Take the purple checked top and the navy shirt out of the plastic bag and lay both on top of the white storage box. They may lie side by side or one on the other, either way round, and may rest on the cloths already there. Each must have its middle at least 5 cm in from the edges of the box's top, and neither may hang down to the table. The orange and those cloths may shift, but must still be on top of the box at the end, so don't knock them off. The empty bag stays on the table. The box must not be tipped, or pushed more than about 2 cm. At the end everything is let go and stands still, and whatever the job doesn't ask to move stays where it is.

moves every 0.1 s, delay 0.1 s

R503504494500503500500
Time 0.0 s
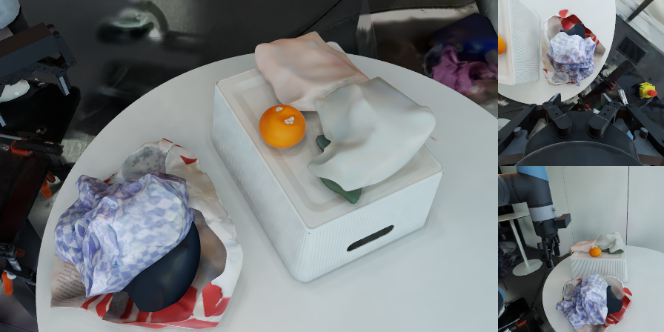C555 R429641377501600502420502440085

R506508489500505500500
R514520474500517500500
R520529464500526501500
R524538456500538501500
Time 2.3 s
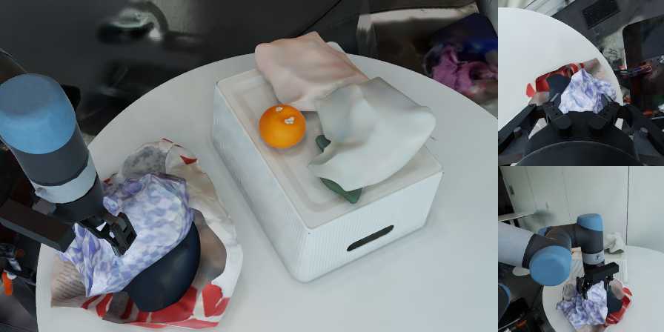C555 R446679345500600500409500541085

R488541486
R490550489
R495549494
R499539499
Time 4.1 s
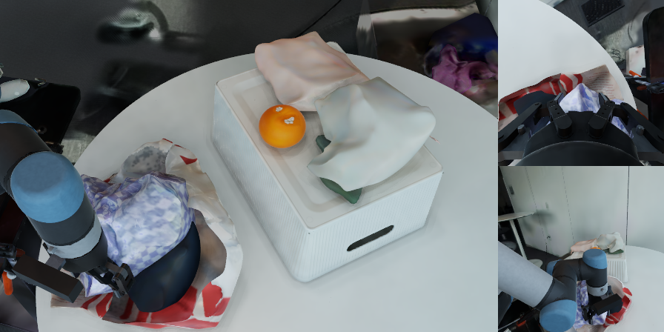C555 R443706341500600500409499541073

R500500500500500500460
R500493500
R500487500
R500473500
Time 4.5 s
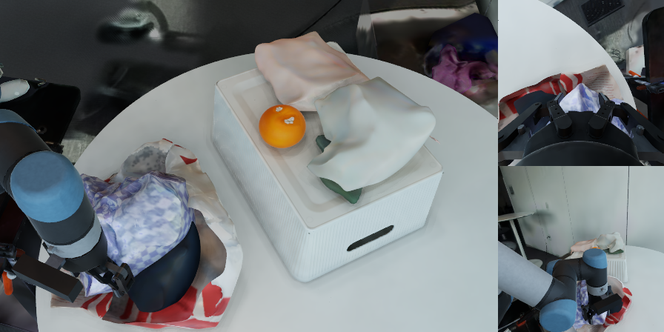C555 R443705341499600500409499541073

R500464499
R501445499
R501434499
R501432499
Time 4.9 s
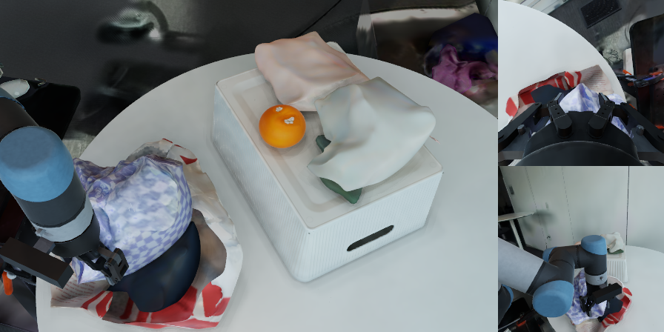C555 R443691341499600501409499541073

R501438499
R501457498
R501470499
R501487499
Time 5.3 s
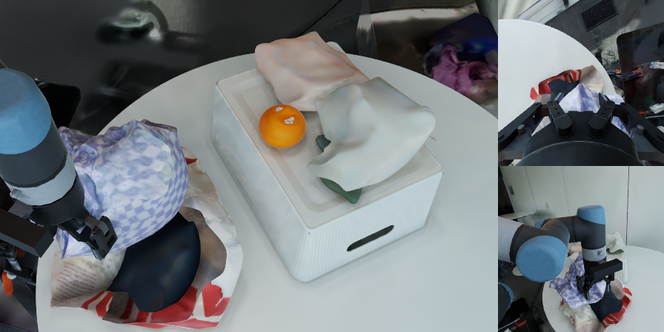C555 R443671341499600501409499541073

R501492499
R501498499
R501498499
R501498499
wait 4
R504496504
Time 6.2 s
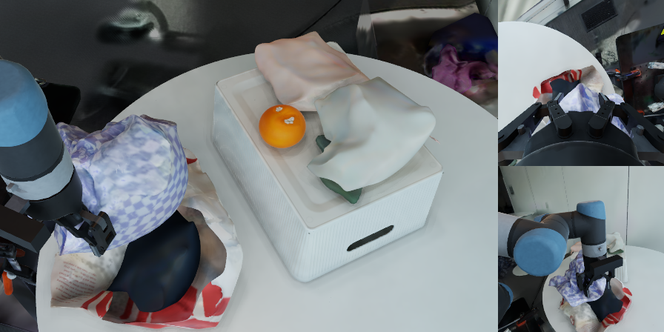C555 R443668340500600500409499541073

R508492507
R520483518499501499490
R529477525
R542473536498503498490
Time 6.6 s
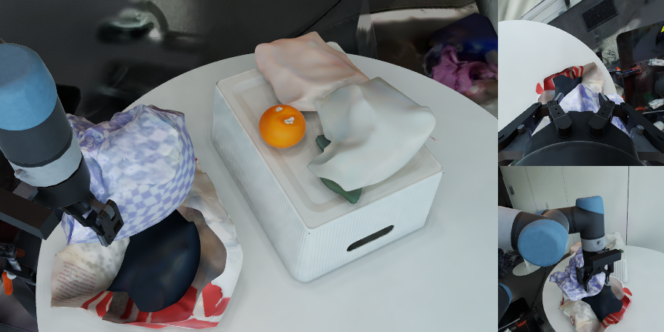C555 R447664344500600500409500541073

R547473541498503499490
R553477546497504498490
R553481547498504499490
R555487548497505498490
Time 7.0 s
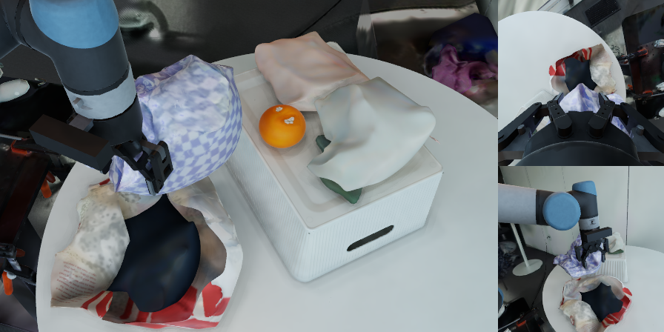C555 R465655359503600497411504545073

R555489548497505498490
R556495548497504498490
R556498548498504498490
R556501549498504499490
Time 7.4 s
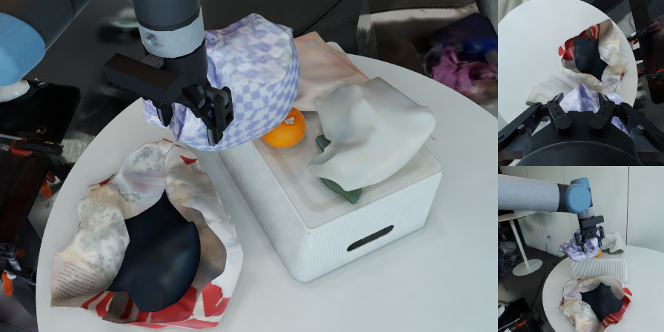C555 R485650377505600493414508550073

R556502549498504499490
R555507548498503499490
R555512548
R544524539
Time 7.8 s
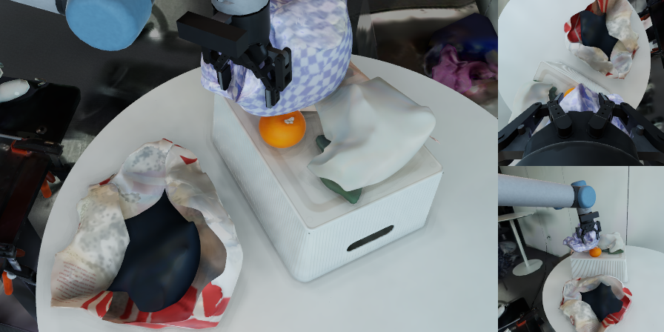C555 R505651395507599490416511553073

R535532531
R518533516
R509527508
R501520501
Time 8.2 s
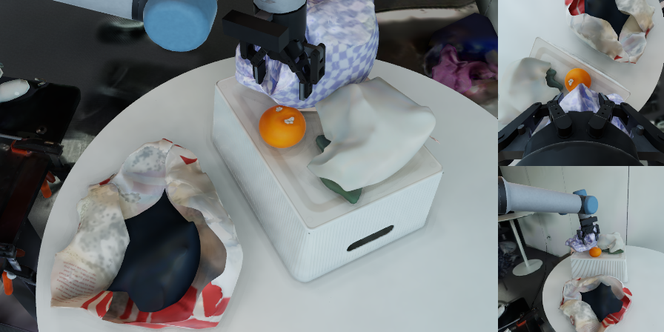C555 R517661405507599490416511553073

R500518500
R500511500
R500507500
R499504500
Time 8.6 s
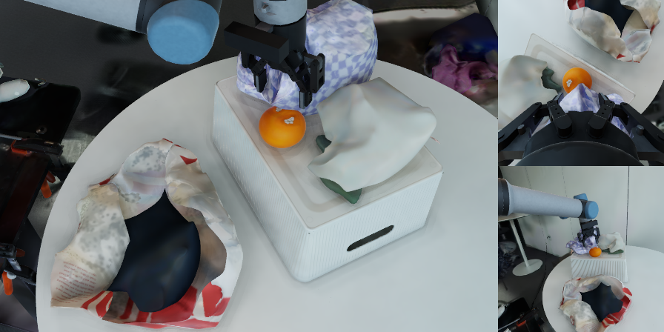C555 R517665405507599490416511553073

R499504500
R499504500
R500503500
hold
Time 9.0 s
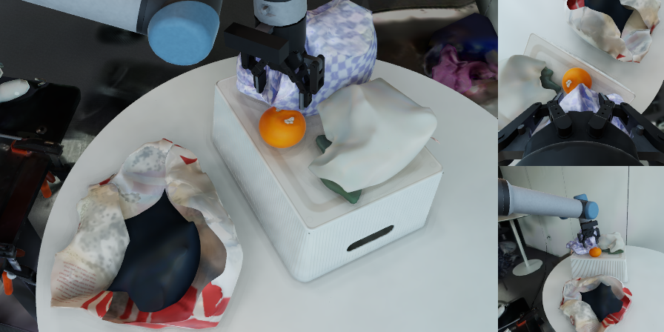C555 R517665405507599490416511553073

hold
hold
hold
R500500500500500500514
R500500500500500500512
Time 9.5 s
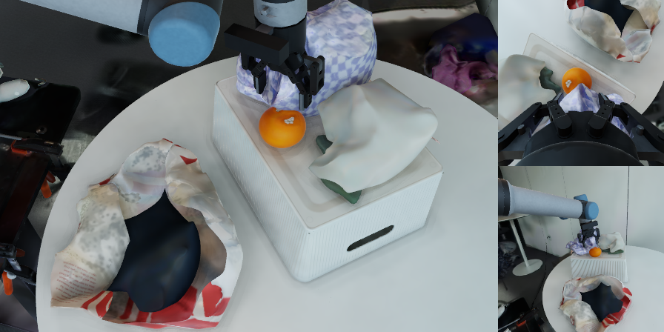C555 R517666405507599490416511553073

R500500500500500500512
R500500500500500500508
hold
hold
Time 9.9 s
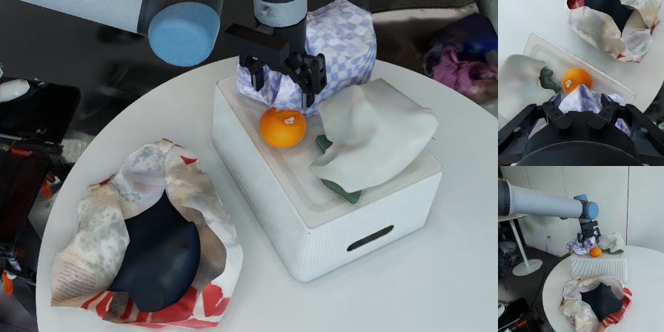C555 R517666405507599490416511553085

R499494499
R498487497
R494475492
R492467487
R480467470501501499500
R471472457503502498500
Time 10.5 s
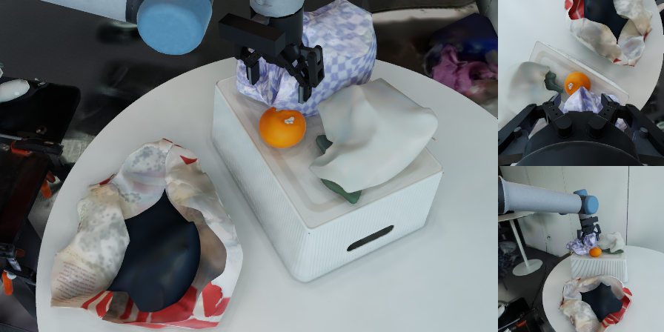C555 R514658402506599490416511553085

R460483443506505496500
R458491441509506495500
R456498438511508494500
R456500439513509494500
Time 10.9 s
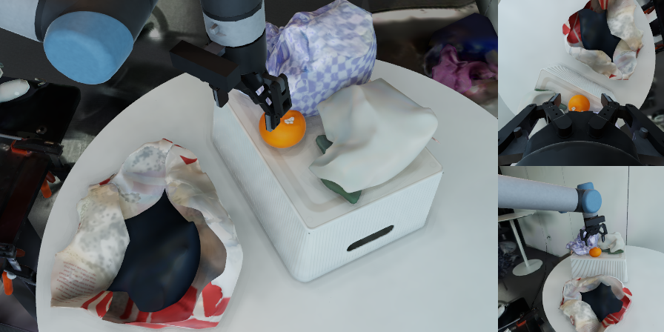C555 R501654382510599498420509559085

R456505439513510493500
R457510440513509493500
R461522445512508493500
R463531448512508494500
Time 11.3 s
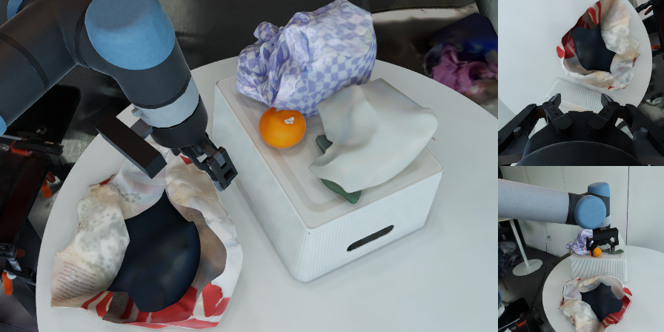C555 R485657360518598513428504569085

R473541463509506495500
R481545474507505496500
R492537489503503498500
R496526494
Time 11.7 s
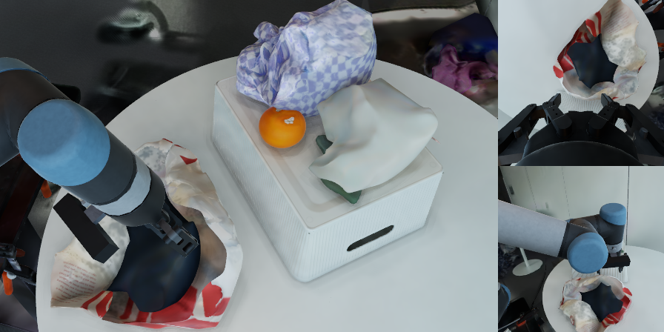C555 R476672347525594522434500575085

R500511499
R500505499
hold
hold
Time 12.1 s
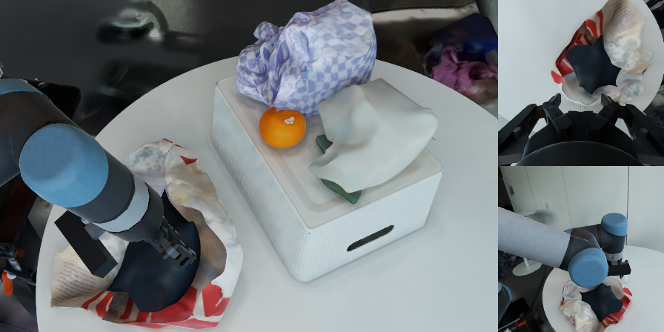C555 R475677346525594522434500576085

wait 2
R500505500501500499483
R500510500501499499483
R500525500501499499483
R500536499
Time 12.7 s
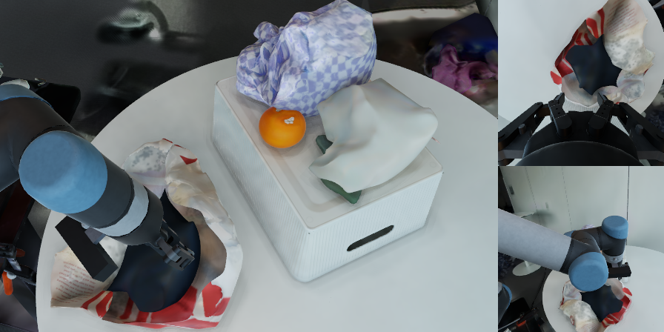C555 R475679346526594523434500575069

R499540500
R499535500
R499528501
R500523500
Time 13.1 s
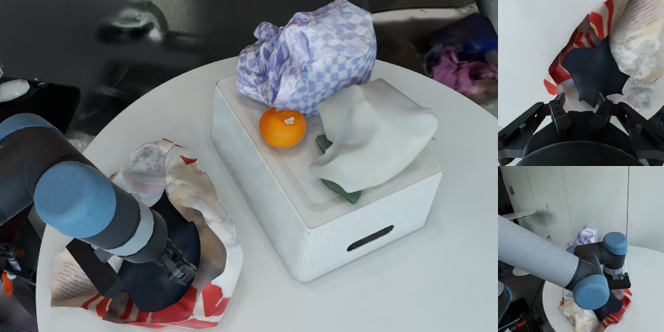C555 R475692346526594523434500575068

R500518500
R500515500
R499509501
R499504501
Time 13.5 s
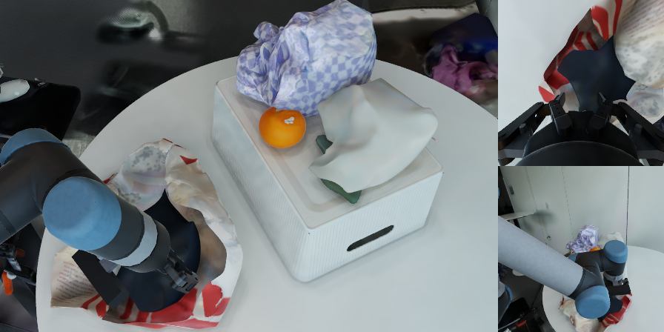C555 R475698346526594523434500575068

hold
hold
hold
R500500500500500500460
R500500500500500500460
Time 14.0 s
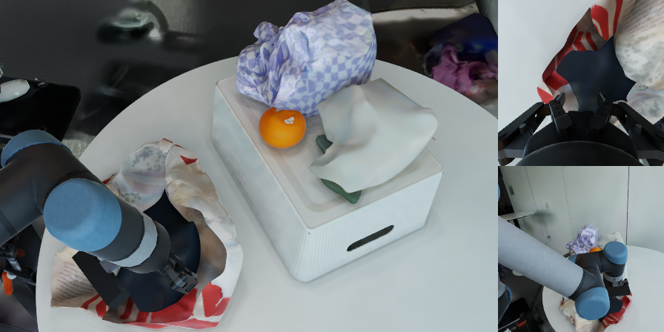C555 R475699346526594523434500575068

R500500500500500500460
R500500500500500500460
R500500500500500500464
R500500500500500500472
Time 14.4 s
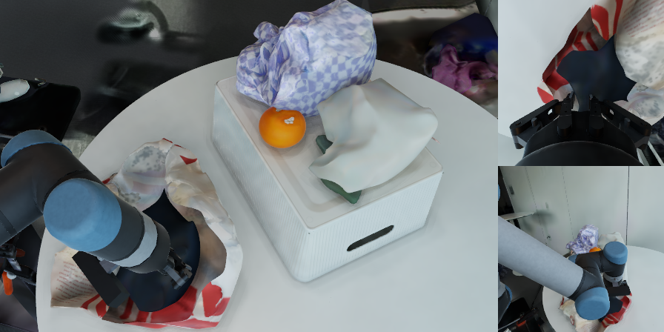C555 R475699346526594523434500575026

R500500500500500500475
R500500500500500500477
R500494500500500500477
R500487500500500500478
